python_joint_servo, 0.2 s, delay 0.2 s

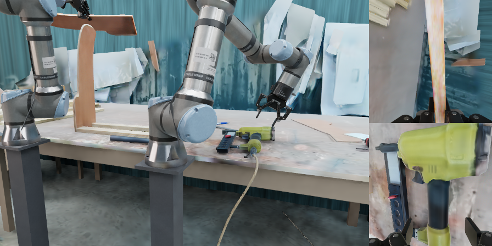R joints -123 -106 -104 -81 106 -43, 350 -655 111, -13 42 -90, 8 -90 -43, 71. L joints -59 -78 -85 -53 67 -81, 589 427 635, 84 4 -54, 53 14 83, 13. Camera -825 -745 328, 91 35 -20, 36 -93 0
right.servo_j([-2.154, -1.847, -1.813, -1.420, 1.858, -0.754])
right.gripper.move(0.071)
left.servo_j([-1.035, -1.354, -1.492, -0.927, 1.166, -1.413])
left.gripper.move(0.013)

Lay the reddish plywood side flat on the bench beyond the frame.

right.gripper.move(0.072)
left.servo_j([-1.566, -1.497, -1.343, -0.965, 1.621, -1.761])
left.gripper.move(0.000)
